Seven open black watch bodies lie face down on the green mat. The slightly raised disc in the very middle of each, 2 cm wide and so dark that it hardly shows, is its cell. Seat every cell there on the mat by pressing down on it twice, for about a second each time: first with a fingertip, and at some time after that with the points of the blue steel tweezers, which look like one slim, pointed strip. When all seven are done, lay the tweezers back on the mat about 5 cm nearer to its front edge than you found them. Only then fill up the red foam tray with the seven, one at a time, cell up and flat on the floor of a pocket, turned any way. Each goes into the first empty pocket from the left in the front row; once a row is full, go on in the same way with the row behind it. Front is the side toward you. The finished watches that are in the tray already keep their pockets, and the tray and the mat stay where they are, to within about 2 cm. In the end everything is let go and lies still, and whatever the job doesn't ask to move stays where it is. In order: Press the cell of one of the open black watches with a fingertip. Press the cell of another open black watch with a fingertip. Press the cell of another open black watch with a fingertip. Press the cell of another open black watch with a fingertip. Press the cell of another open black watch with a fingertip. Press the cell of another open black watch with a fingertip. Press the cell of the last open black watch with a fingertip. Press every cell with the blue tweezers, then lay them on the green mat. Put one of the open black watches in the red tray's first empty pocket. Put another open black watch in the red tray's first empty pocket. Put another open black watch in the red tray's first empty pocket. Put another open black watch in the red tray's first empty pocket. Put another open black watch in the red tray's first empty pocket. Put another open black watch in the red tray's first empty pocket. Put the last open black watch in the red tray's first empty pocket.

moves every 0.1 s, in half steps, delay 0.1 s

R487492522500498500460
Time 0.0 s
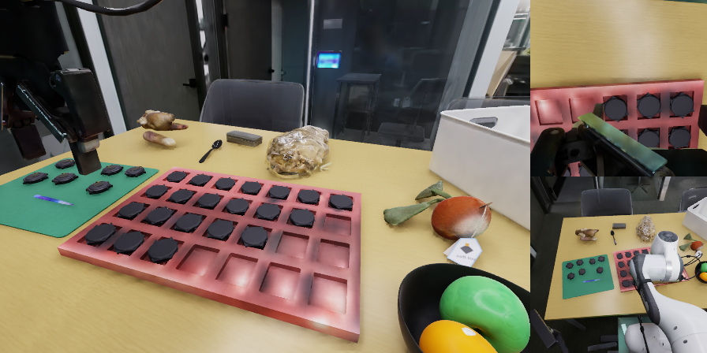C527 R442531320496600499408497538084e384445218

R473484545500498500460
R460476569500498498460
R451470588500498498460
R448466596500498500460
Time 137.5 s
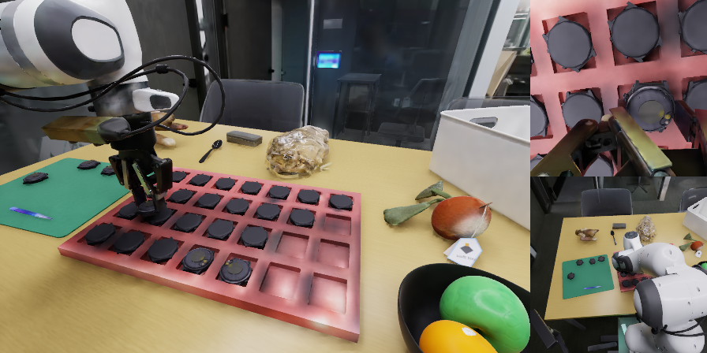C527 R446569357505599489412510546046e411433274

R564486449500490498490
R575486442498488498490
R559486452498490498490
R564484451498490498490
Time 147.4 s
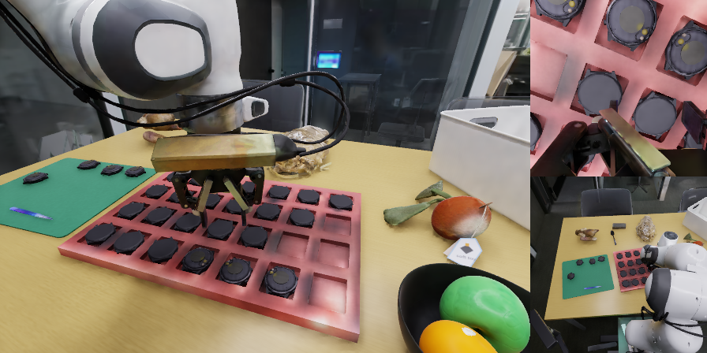C527 R480569343500600501400500492059e417433272

R444494551496476501500
R444496554496474501500
R438496564496472501500
R452496554496478501500
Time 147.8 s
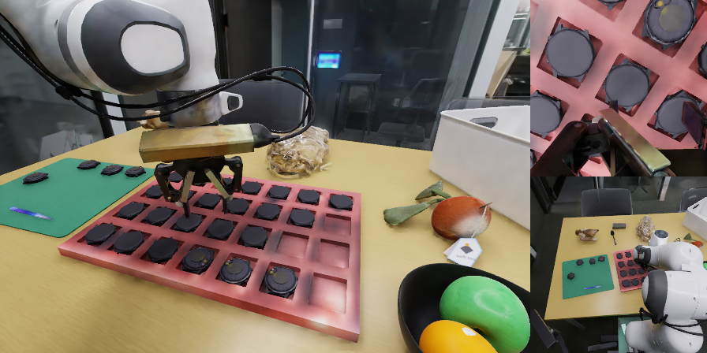C527 R471568351500600501402501480059e416433273

R451498558496478501500
R451500560496474501500
R444502569496472501500
R455504556494478501500
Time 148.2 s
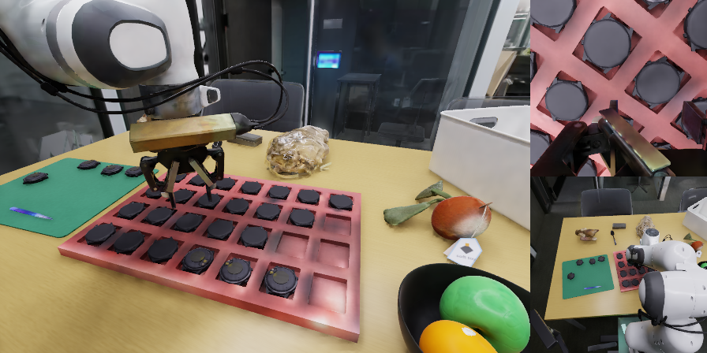C527 R463568359501600502405501469059e415433275

R453504560494476501500
R450504564494474501500
R443504571494470501500
R455504558492476501500
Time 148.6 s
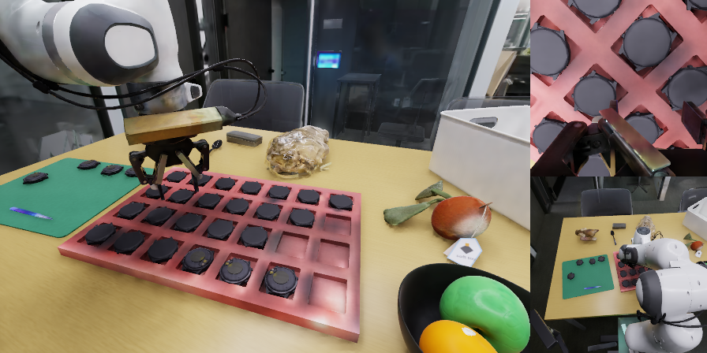C527 R455568367501600503409502458059e415434278

R453504558492476501500
R453504562492474501500
R446504569492470501500
R457504556492476499500
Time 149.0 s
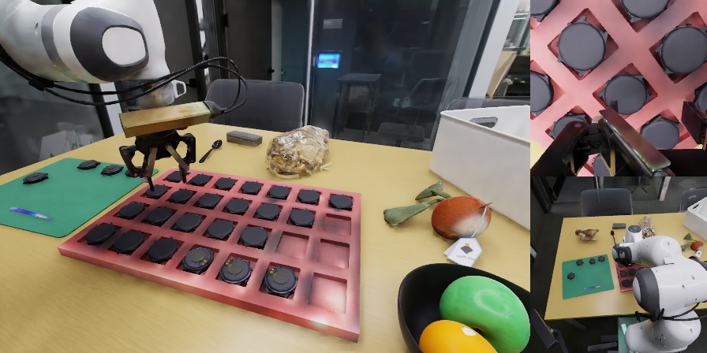C527 R447568376500600503415501447059e415435282

R455504558492476499500
R455504560492474499500
R446504569490470499500
R457504556490476499500
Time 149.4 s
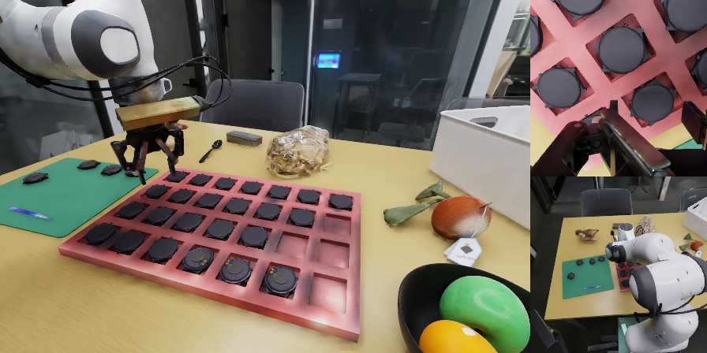C527 R439567384499600503422501437059e415437286

R455506560492474499500
R454508564492472497500
R447508571492470497500
R457508556492476497500
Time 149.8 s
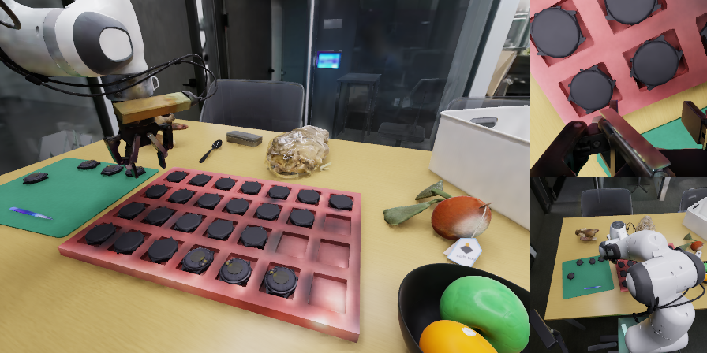C527 R431567392499600503431501428059e415439291

R455514560492476497500
R455518562492474497500
R450520568492472497500
R457520558492476499500
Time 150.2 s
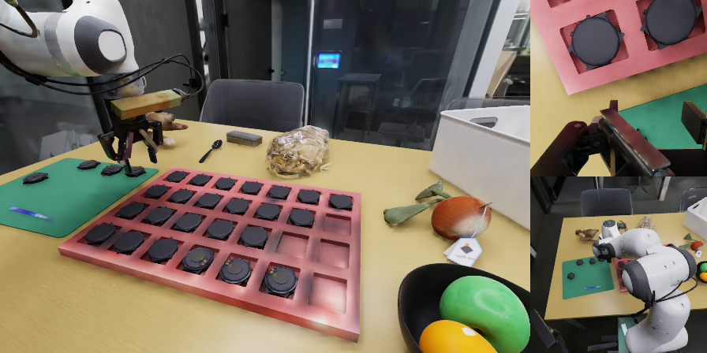C527 R423568400499600503440502420059e415442297

R464520553492484499500
R471518546492490497500
R476516543492494497500
R478514537492498497500
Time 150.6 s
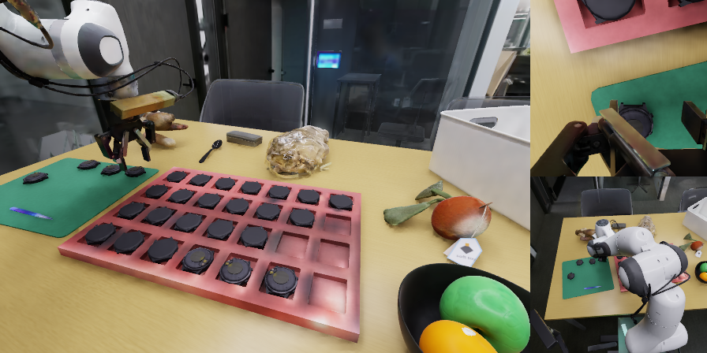C527 R416570407498600503446501416059e416445303

R484510530492500497500
R488512525493502495500
R491512521493502495500
R491514519493502495500
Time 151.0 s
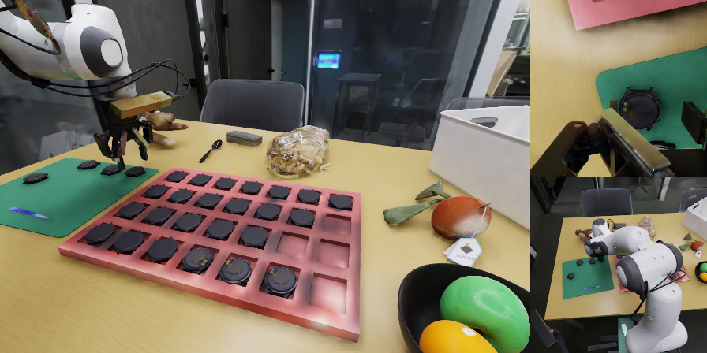C527 R413571411498600502448501415059e415447306

R491514519493502495500
R493516517493502495500
R494518515493502495500
R497516510495502495500
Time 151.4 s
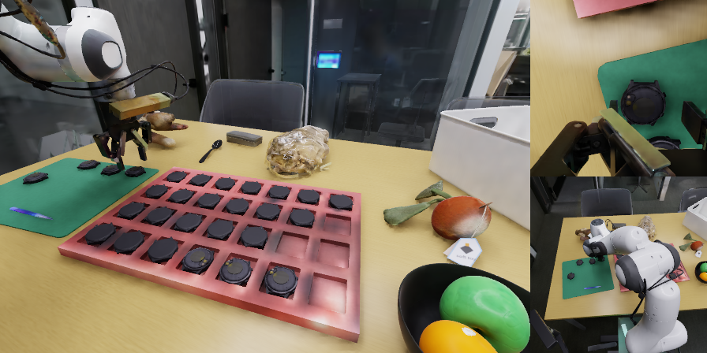C527 R412572413498600502448501415059e415448308

R501514508495502495500
R503510507495502495500
R503506507495504495500
R503506507495504495500
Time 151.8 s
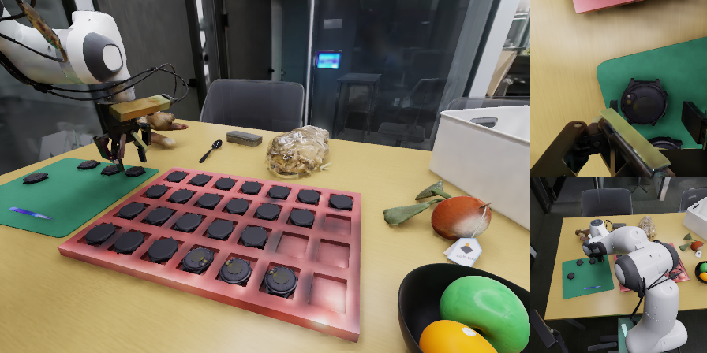C527 R411574413498600502448500415059e415449309

R503506507495502495500
R501506506495502495500
R499504504
hold
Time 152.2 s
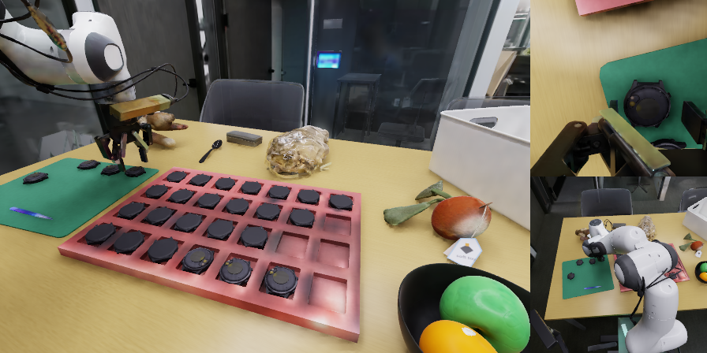C527 R412574414500600500447500415059e415450310

hold
hold
hold
hold
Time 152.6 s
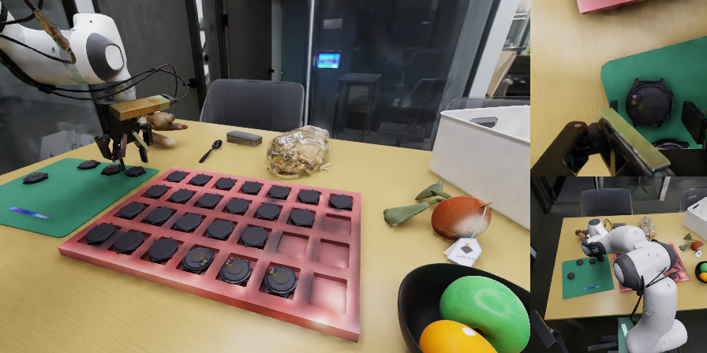C527 R411575414500600499447499415059e416451311

hold
R500512498
R498526500
R498526500
R498522502
R499514504
R499506508
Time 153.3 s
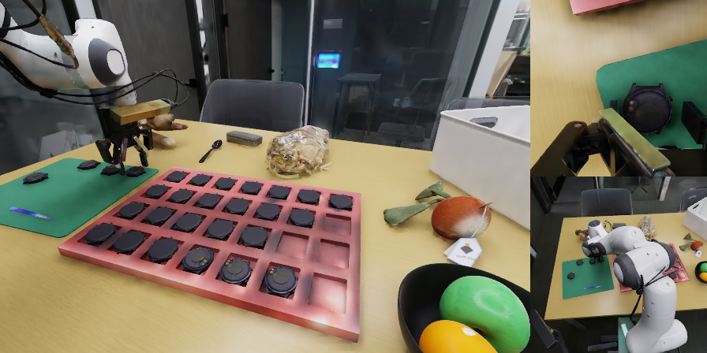C527 R411577413500600497447498415059e416452312

R501502508
R501502508
R501502504504498501460
R502502500502498500460
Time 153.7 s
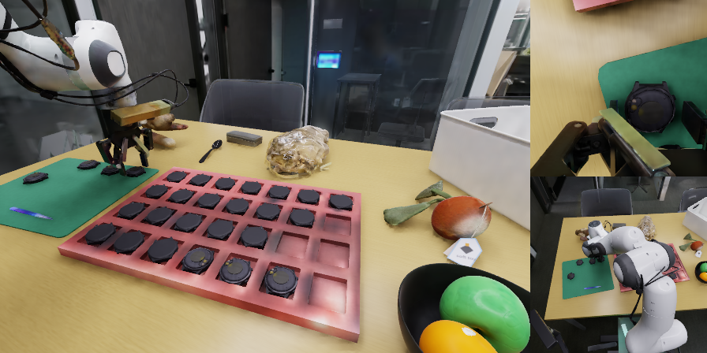C527 R411578414500600499447499415058e416452312

R502502498502498500460
R503502496500498500460
R503502496500498500460
R503502496500498500460
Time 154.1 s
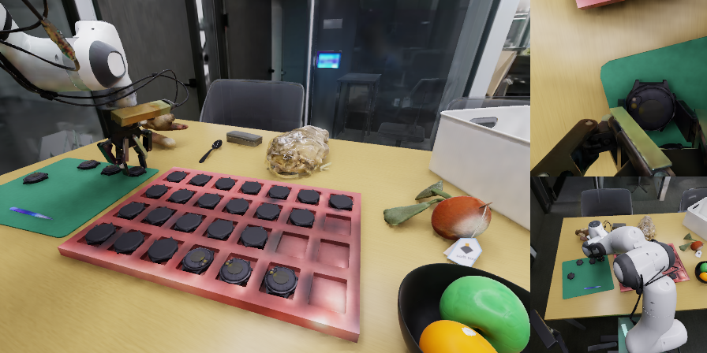C527 R411578415500600500447500415046e416452312

R503502496500498500460
R503502496
R503502496
R503502496
R503502496
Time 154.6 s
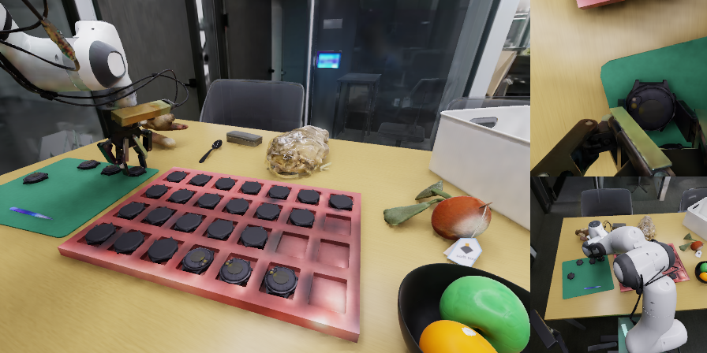C527 R411578415500600500447500415046e416452312

R503474496
R503446496
R522436477500514498490
R541432455498526498490
R559444430494534497490
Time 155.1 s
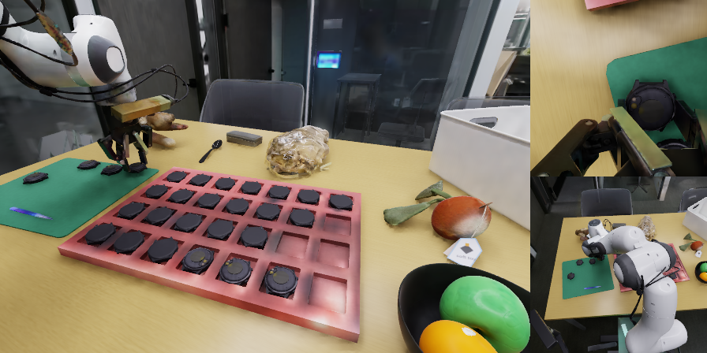C527 R413574416501600502446502416046e416451310

R565456412492536499490
R566466405492536501490
R546472420494530501490
R544476421496528501490
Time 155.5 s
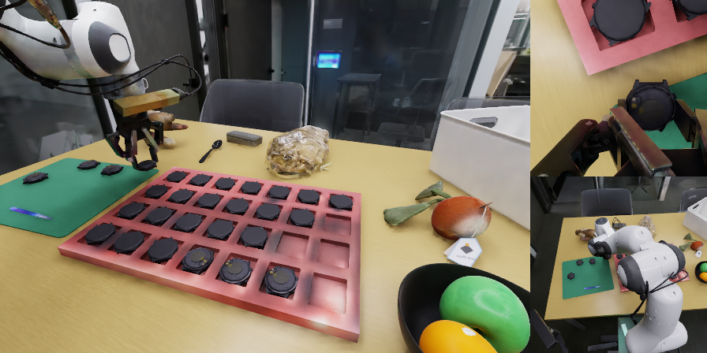C527 R424570407504600500435503424046e416446304

R543478423498530502490
R550480420498532502490
R540482435500528502490
R542482433500528502490
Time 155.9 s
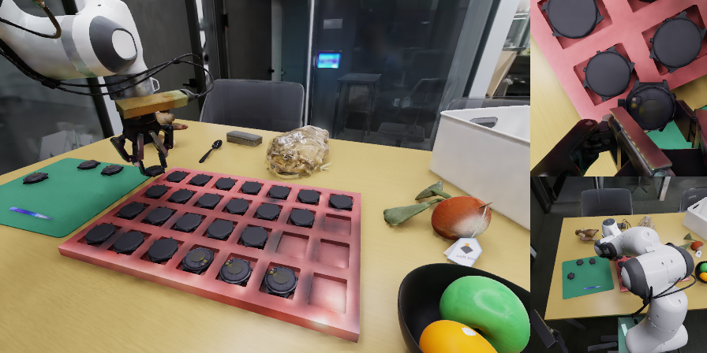C527 R433570397506600497427503432046e416442298

R544482434502530502490
R551482429502532502490
R541482439502528502490
R543482438502528502490
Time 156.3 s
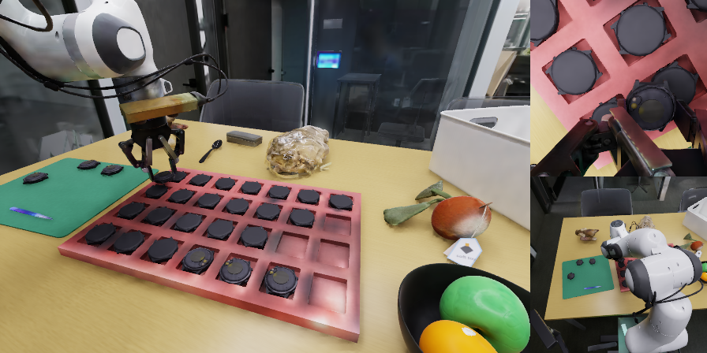C527 R441569389507600496420503440046e417440293

R544482436502530502490
R550484431502532500490
R541484443502526502490
R543484442502528500490
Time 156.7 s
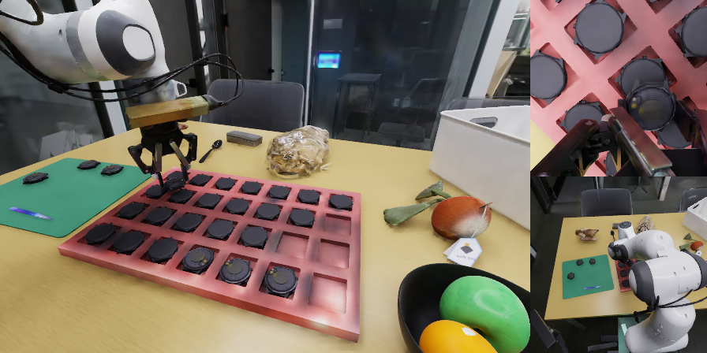C527 R450569380508600495414504450046e417438289

R545482440502528500490
R552484433502532500490
R543484444502526500490
R547484442502528498490
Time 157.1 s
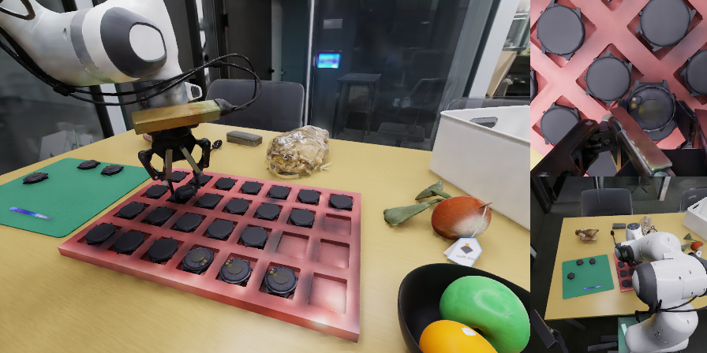C527 R458569372508600494409505460046e418437285

R549484440500528498490
R556484433500530498490
R548484444500526498490
R551482443501526496490
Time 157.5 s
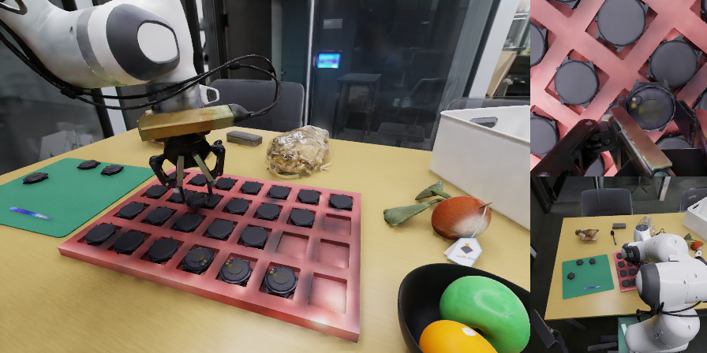C527 R467569363507599493405505471046e418436282

R555484441501528496490
R562484434501530494490
R550484445501524496490
R553484443501524496490
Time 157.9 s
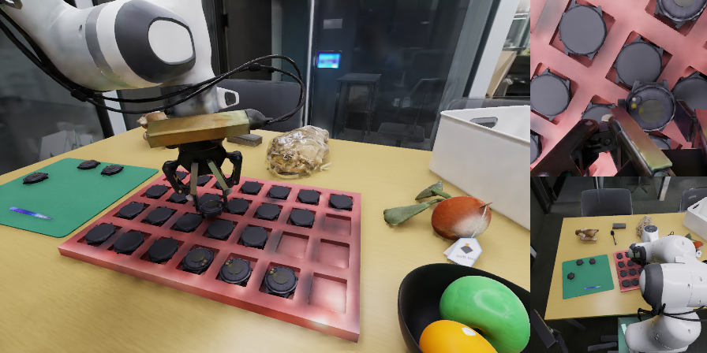C527 R475569355508599492402506482046e419435279

R555484441499526496490
R562484434499528494490
R552484445499524494490
R553484443501526496490
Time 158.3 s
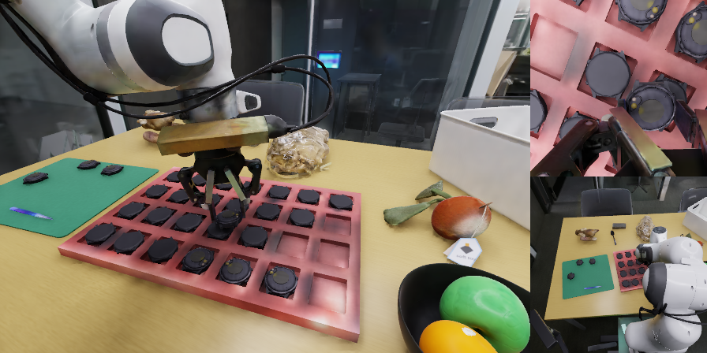C527 R484569347508599490401508493046e420435277

R555484441501526496490
R564482435501530494490
R552482445499524494490
R555482443499526496490
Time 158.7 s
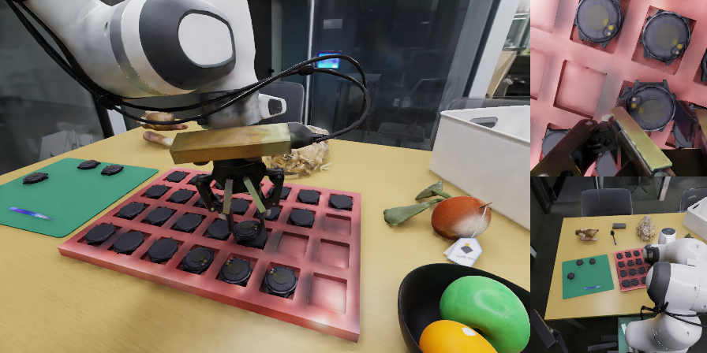C527 R493569338509599489400509504046e422435275

R557482444499526496490
R565482439499530496490
R556482449499524496490
R562480448499526494490
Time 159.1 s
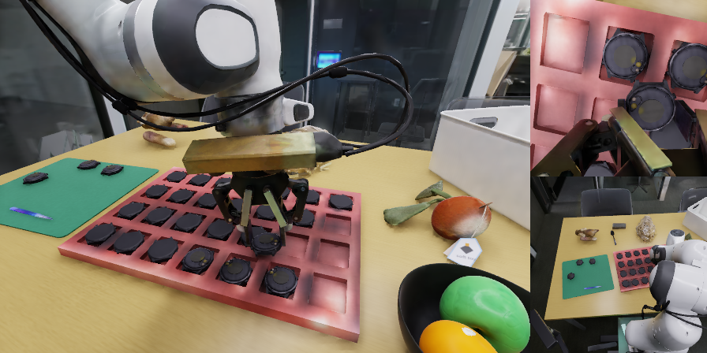C527 R500569329509599488402510515046e423435274

R566482449499526494490
R571482446499528494490
R563484453499524496490
R561492458498518498490
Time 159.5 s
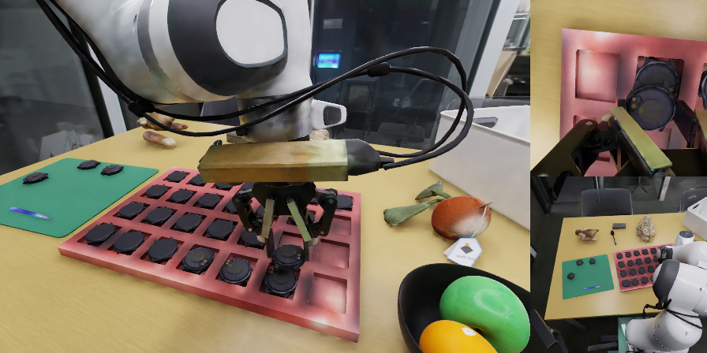C527 R508567321509599487404512526046e424435272

R553498467498512498490
R548502473498508500490
R544502478
R537500485
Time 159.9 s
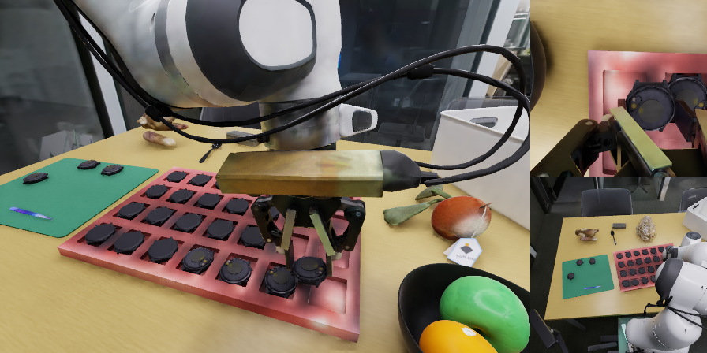C527 R514568315509599486406513531046e426435272

R532500488
R529500492
R527502492
R527502492
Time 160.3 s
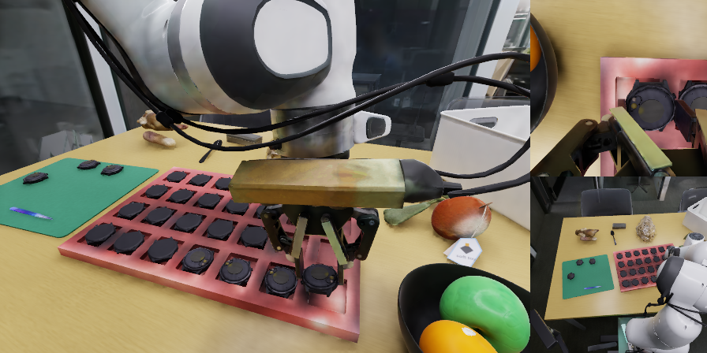C527 R517569313510599486406514531046e428436273

R527504494
R525506494
R521504497
R518500501
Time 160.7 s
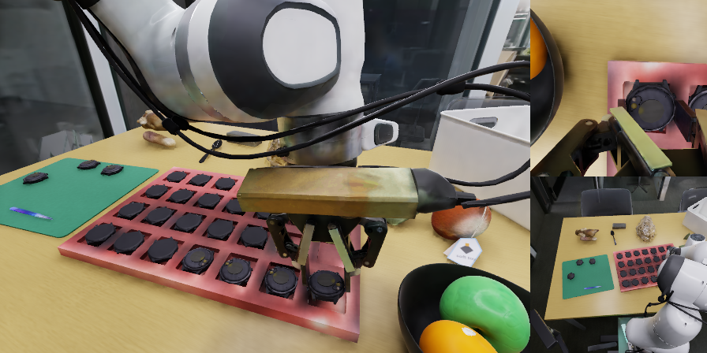C527 R519570311510598485406514531046e429436273

R516496502
R516494504
R514494504
R514494504
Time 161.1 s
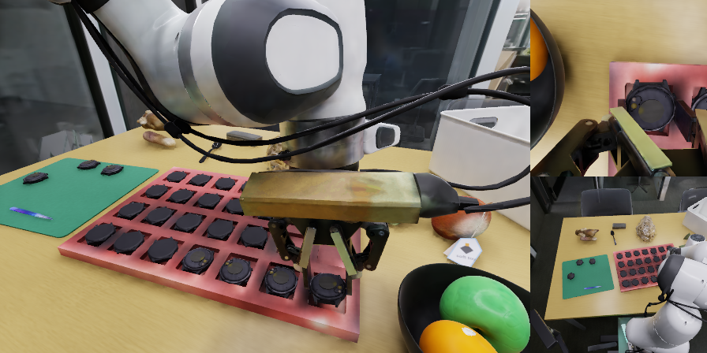C527 R519571311510598485406514531046e429437274

R512494504
R506496503
R499498504
R493500503
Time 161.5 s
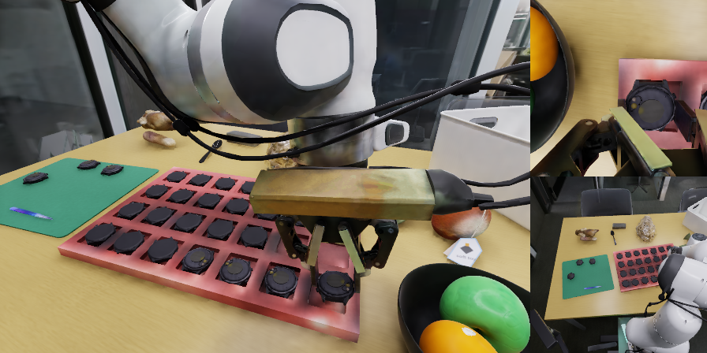C527 R522570311510598486406514532046e430437274

R492500503
R492500501
R494498499
R496498497
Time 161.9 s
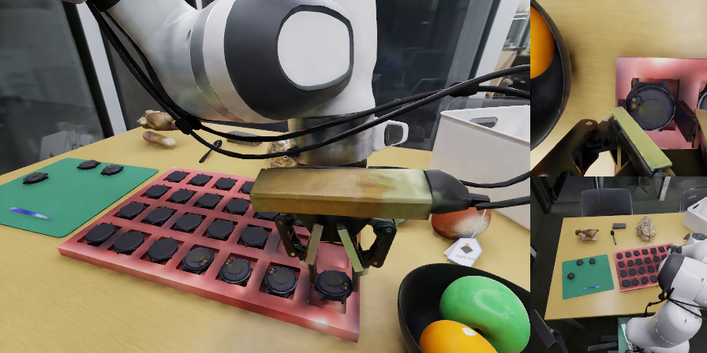C527 R521570312509599486406513532046e430437275

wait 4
R500504502
R501512506
R501518506
R501526504
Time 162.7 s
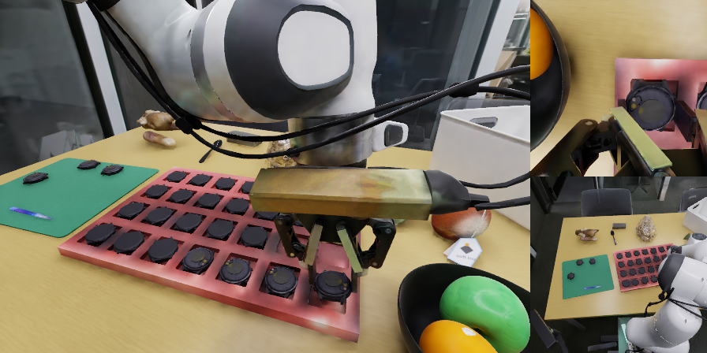C527 R521570311509599486406513532046e431437275

R503526505
R505526505
R507518505
R509514507
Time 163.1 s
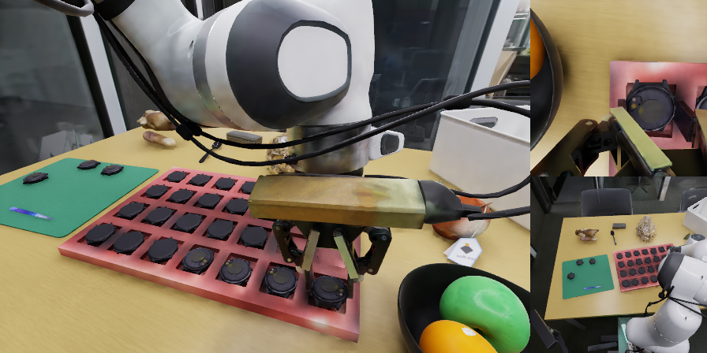C527 R520573311507599484406512532046e432438276

R508510511503500494490
R508508517503500494490
R503510521503500494490
R501510524503500494490
